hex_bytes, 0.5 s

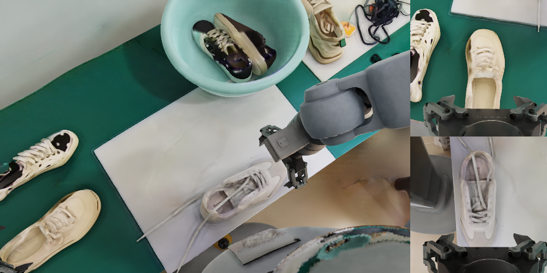R 154 832 191, -15 99 -7, -48 -1 88, 103. L -408 847 15, 22 95 21, 69 1 -72, 102. Camera 952, 0 95 30, 100 0 0

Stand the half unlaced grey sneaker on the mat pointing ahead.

9857CA88F8237DE7D6000800800800800800800000
